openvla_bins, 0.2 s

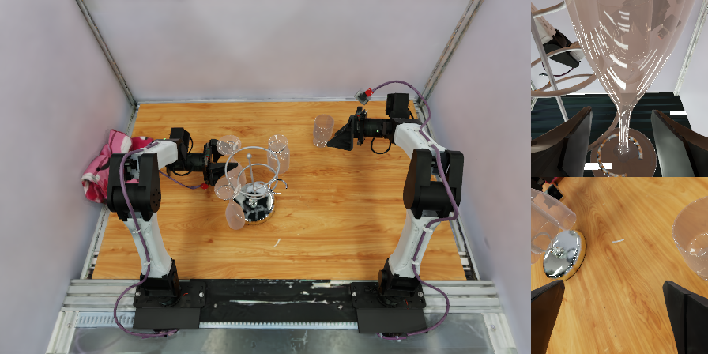R 220 -125 1012, -91 -11 40, 41 -39 82, 93. L -94 -59 948, 100 3 6, 0 -86 51, 53. Camera 968, -2 -51 -86

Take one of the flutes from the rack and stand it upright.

118 138 115 104 114 123 255 128 128 128 128 128 128 143
